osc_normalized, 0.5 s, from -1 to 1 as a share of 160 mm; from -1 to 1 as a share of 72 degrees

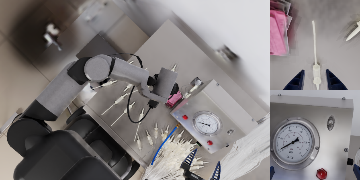R 338 -326 210, 93 25 -28, 26 -97 -1, 102. L 462 3 77, 18 -3 -98, -26 96 -8, 28. Camera 287 50 1232, 4 3 -100, 70 -71 1

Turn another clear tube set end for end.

[0.000, 0.000, 0.000, 0.000, 0.000, 0.000, -1.00, 0.170, 0.059, -0.028, -0.033, -0.053, -0.007, 0.45]
